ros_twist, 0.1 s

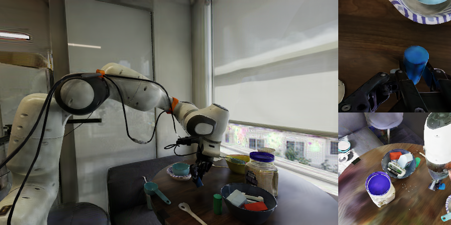R 581 40 50, -10 32 -94, 97 24 -2, 29. Camera 156 -548 397, 44 90 -6, 90 -44 -2

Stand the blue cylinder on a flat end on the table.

twist: {linear: {x: -0.084, y: 0.013, z: 0.010}, angular: {x: 0.65, y: 0.13, z: -0.22}}
gripper: {position: 0.000}
